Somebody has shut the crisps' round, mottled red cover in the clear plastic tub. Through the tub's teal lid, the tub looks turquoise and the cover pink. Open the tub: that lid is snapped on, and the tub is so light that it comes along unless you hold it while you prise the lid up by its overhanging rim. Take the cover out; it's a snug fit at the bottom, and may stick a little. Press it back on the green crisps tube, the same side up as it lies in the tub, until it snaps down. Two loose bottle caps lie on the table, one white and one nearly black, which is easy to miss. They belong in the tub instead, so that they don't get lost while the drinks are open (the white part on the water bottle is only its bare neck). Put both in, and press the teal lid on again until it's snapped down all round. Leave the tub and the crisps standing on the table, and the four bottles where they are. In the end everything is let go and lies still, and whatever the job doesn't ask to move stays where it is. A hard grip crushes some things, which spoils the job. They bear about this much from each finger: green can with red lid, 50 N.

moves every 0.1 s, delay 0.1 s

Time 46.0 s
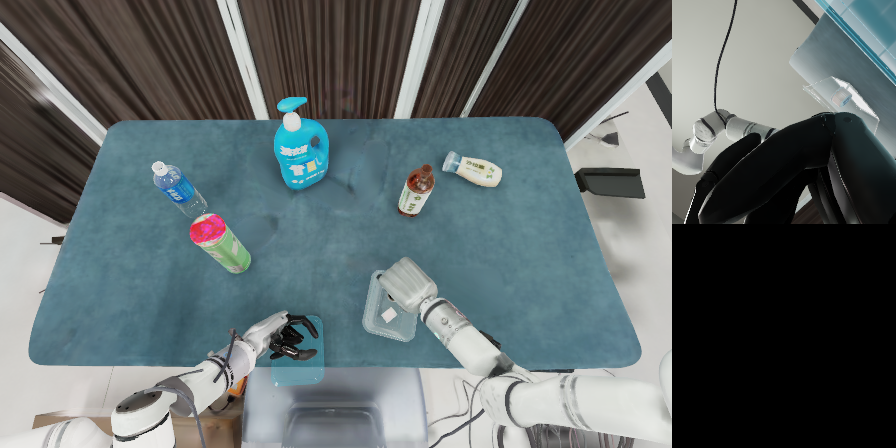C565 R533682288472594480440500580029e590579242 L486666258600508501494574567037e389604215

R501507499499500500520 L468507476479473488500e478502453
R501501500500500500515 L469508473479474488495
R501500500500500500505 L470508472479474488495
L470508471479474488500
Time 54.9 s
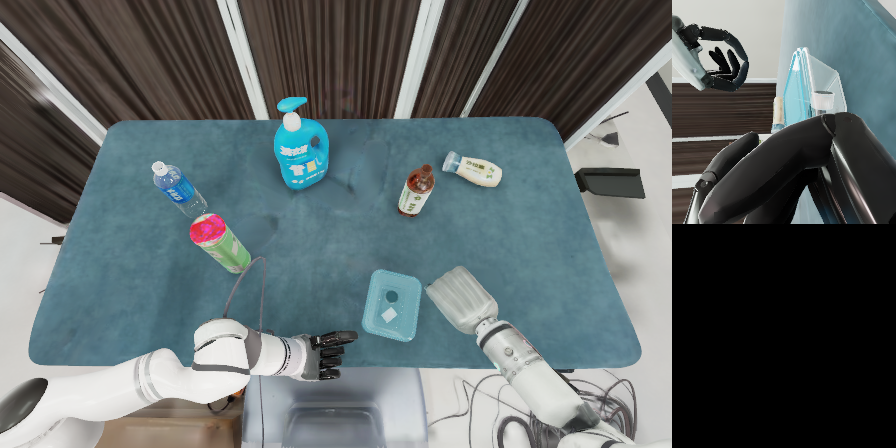C565 R548662280480597487448500585000e599563234 L503667260584515552489599489053e413606235

R445513508 L487499495
R467523506
R483532505
R496523502
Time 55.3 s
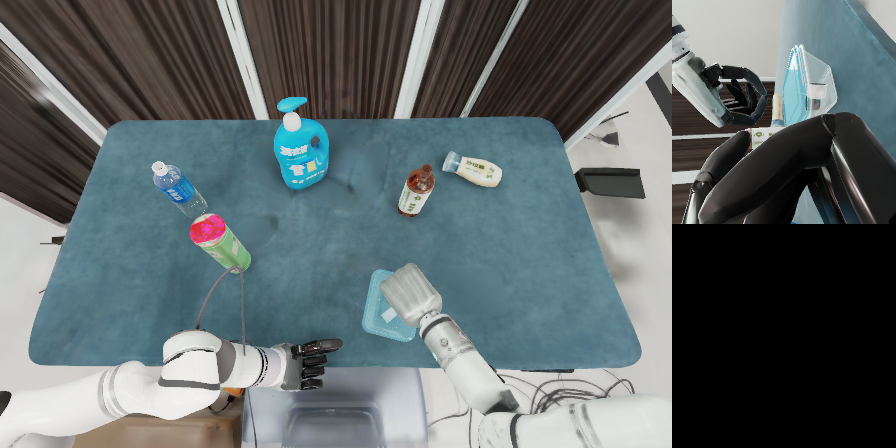C565 R532670282478597487448500585000e589574244 L500667259584516552488599489055e407605232

R500508500
R501500502
R502500502
R502500501
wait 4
R500506501
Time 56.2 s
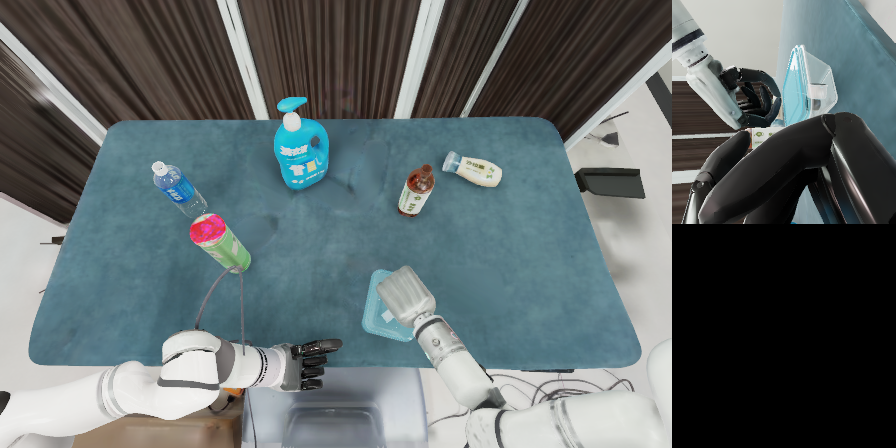C565 R532672282478597487448500585000e587579244 L500666259584516552488599489055e407605232

R500512501
R500513499
R500510497
R500508497
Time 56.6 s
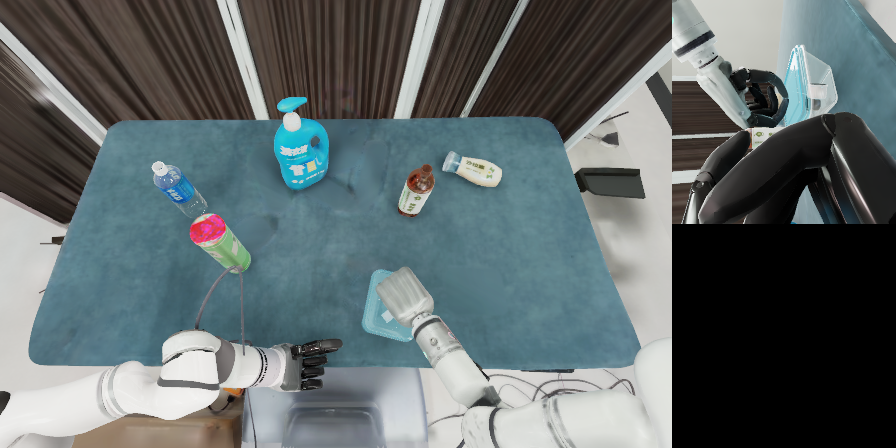C565 R532676283478597488448499585000e587582243 L500666259584516552488599489055e407605232

R500509497
R500507497
R500504498
R501503497
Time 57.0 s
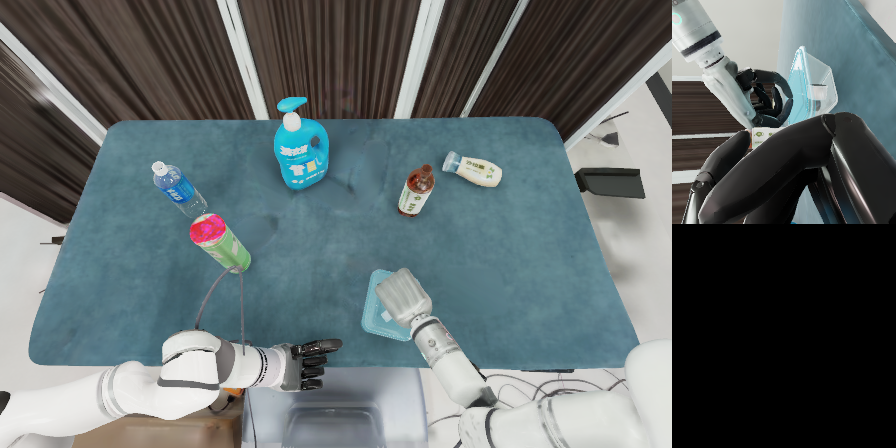C565 R532678283478597488448498586000e587583243 L500666259584516552488599489055e407605232

R501503497
R501503496
R501503496
R501503496
R501503496
R501500499
R501497501
R504481500498500500514
R506464499499500501505
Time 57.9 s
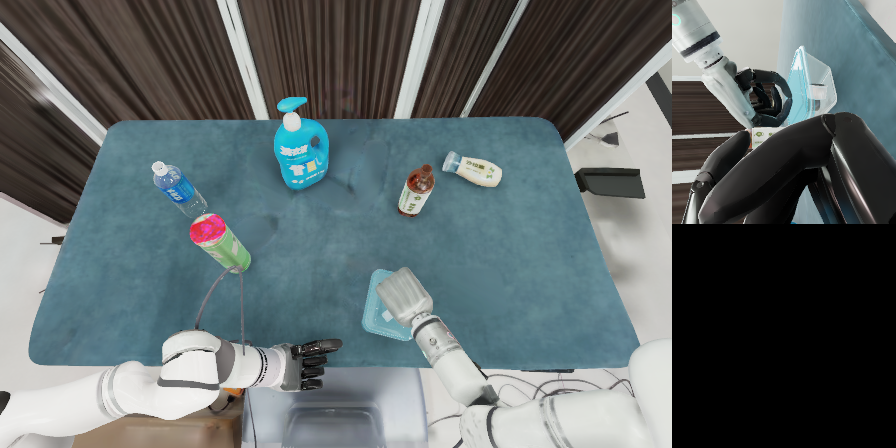C565 R533675282478597486449501586001e589579242 L500666259584516552488599489055e407605232

R525466496501499500520
R545478491501499500521
R561488487499501499536
R563489487499500498529
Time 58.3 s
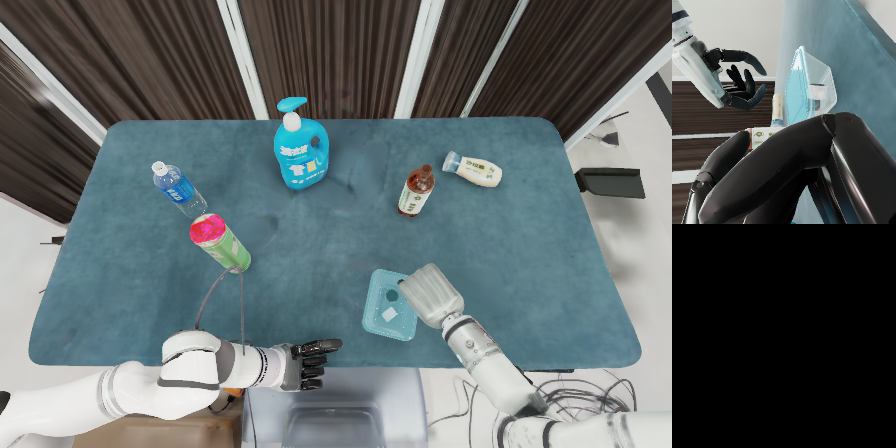C565 R548664280476596487449499586029e598566235 L500666259584516552488599489055e407605232

R564488487500499498539
R566489488500500498529
R542494493500500497516
R516499498501499496505
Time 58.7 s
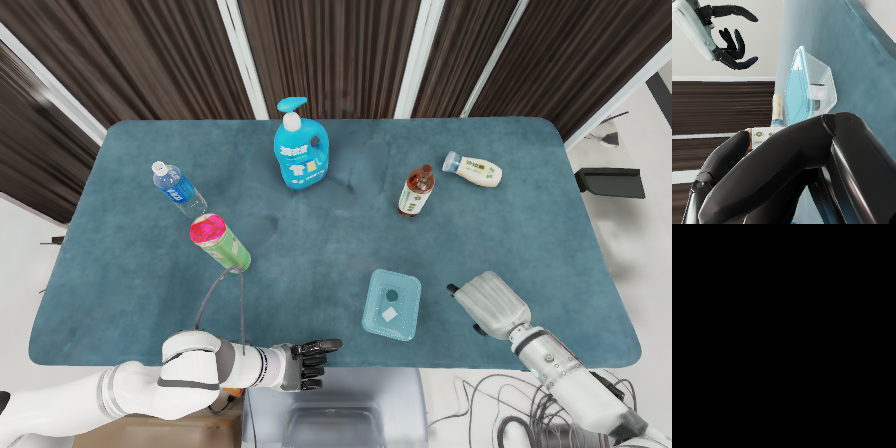C565 R570660276477596487449500586064e607556223 L500666259584516552488599489055e407605232

R498500499
R498500499
hold
hold
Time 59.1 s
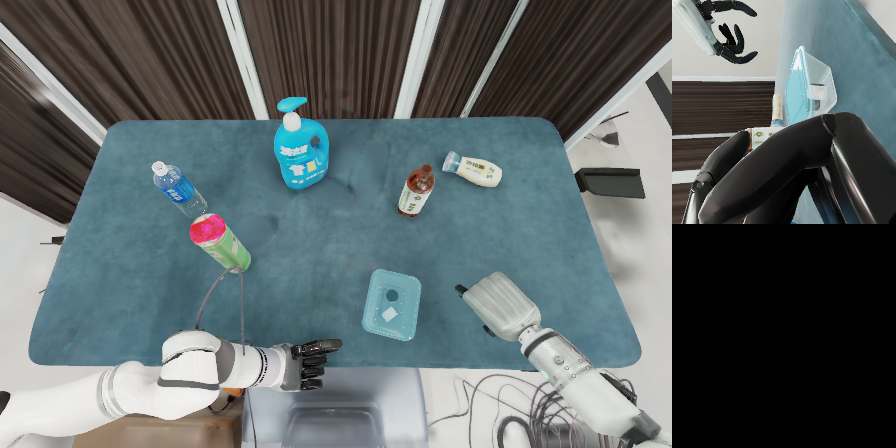C565 R570660276478597487448500586064e608555222 L500666259584516552488599489055e407605232

hold
hold
hold
hold
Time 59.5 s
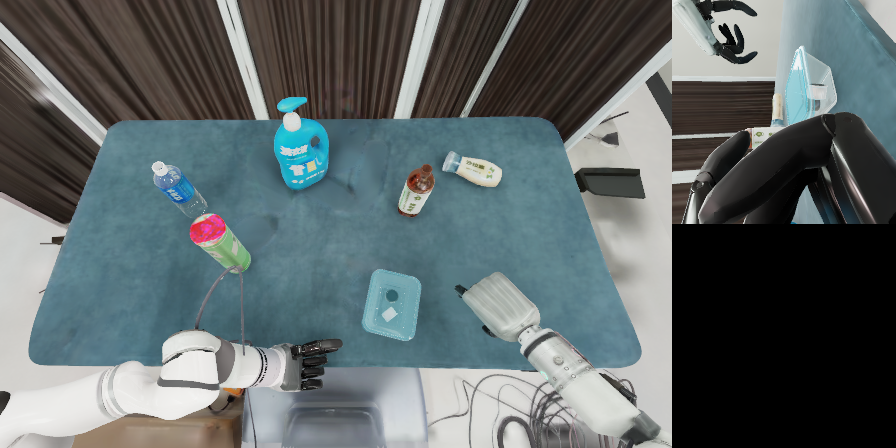C565 R570660276478597487448500586064e608555222 L500666259584516552488599489055e407605232

hold
hold
hold
hold
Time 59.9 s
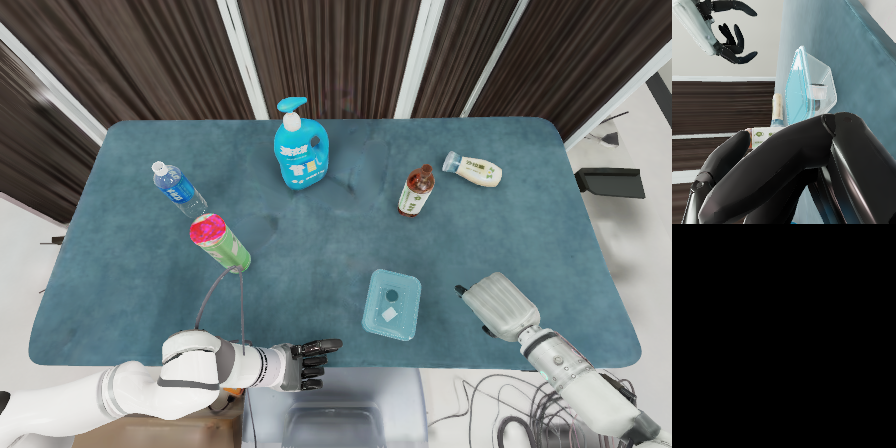C565 R570660276478597487448500586065e608555222 L500666259584516552488599489055e407605232

hold
hold
hold
hold
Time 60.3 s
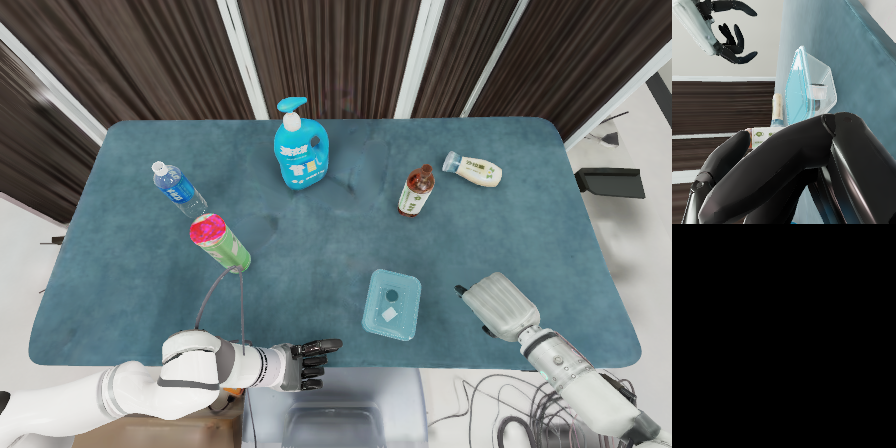C565 R570660276478597487448500586065e608555222 L500666259584516552488599489055e407605232

done
